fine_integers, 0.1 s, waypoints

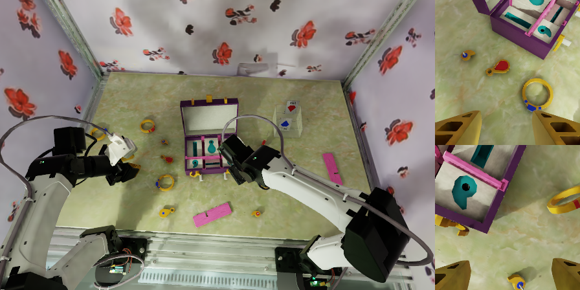R 270 -109 95, 44 -9 -89, 53 -78 34, 61. L 239 251 149, 45 -53 -72, -76 -65 1, 40. Camera -21 -15 784, 47 2 -88, 6 -100 1
27022,-10901,9505,26981,9177,5858,6112,23884,25102,14900,24087,-11012,9652,4009

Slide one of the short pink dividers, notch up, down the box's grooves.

23455,-9098,9548,25509,13960,4185,6172,23812,25050,14874,24045,-11060,9660,4172
